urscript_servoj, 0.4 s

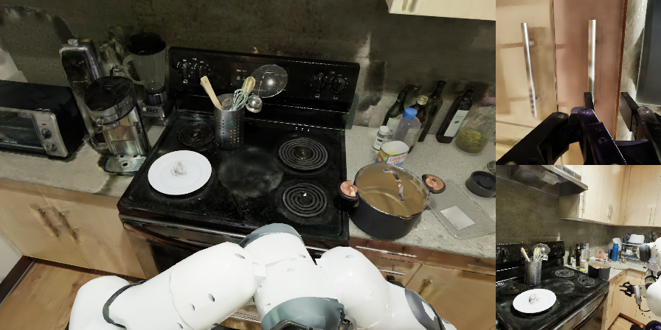R joints -66 56 -14 -93 105 104 -57, 359 -629 -38, 96 -6 -28, 28 -2 96, 32. Camera -139 -258 877, 72 9 -69, 13 -99 1
servoj([-1.1523, 0.9853, -0.2482, -1.6208, 1.8279, 1.8142, -0.9997])
rq_move(163)

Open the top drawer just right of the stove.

servoj([-1.1417, 1.0269, -0.2197, -1.5534, 1.8418, 1.8549, -0.9812])
rq_move(164)
